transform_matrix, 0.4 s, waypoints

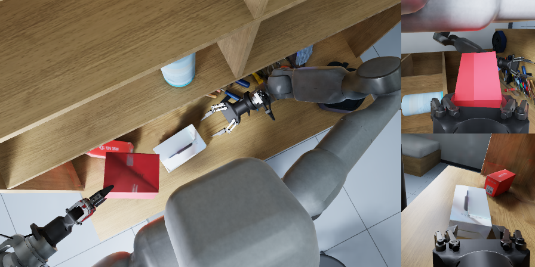R 295 -142 82, -3 88 -47, 96 15 23, 67. L 201 175 458, 24 -94 -24, 1 25 -97, 80. Camera 100 -18 1326, 15 -7 -99, -44 -90 0
right matrix: -0.271 0.962 -0.028 0.295 0.447 0.152 0.881 -0.142 0.852 0.227 -0.472 0.082; gripper: 0.067
left matrix: -0.971 0.012 0.238 0.201 -0.227 0.251 -0.941 0.175 -0.071 -0.968 -0.241 0.458; gripper: 0.080

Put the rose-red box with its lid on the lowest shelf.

right matrix: -0.270 0.963 -0.027 0.296 0.449 0.150 0.881 -0.142 0.852 0.225 -0.473 0.082; gripper: 0.066
left matrix: -0.910 0.158 0.384 0.195 -0.355 0.185 -0.916 0.192 -0.216 -0.970 -0.112 0.554; gripper: 0.060
